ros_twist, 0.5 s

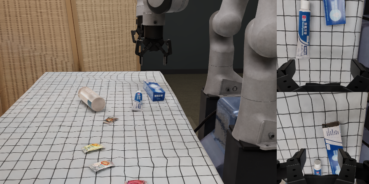R 362 -345 201, 2 25 -97, -100 1 -1, 50. L 326 -51 184, 0 1 -100, -100 -8 0, 85. Camera 374 1181 438, 1 -96 -29, -100 -1 0

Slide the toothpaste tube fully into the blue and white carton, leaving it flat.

right_twist: {linear: {x: 0.015, y: -0.039, z: -0.041}, angular: {x: 0.12, y: 0.01, z: -0.01}}
right_gripper: {position: 0.050}
left_twist: {linear: {x: 0.003, y: -0.120, z: -0.046}, angular: {x: -0.01, y: -0.01, z: 0.05}}
left_gripper: {position: 0.085}
